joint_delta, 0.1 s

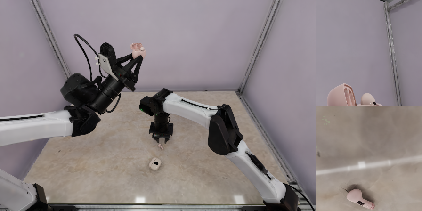R joints 51 147 139 -84 -2 59, 299 -18 50, -5 -1 -100, -14 -99 2, 27. L joints -50 85 61 54 -5 9, 307 60 460, 63 -61 48, -66 -75 -9, 20. Camera -153 -16 674, 75 2 -67, 1 -100 -2

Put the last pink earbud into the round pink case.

R504484501510516488499 L501497507501498492480
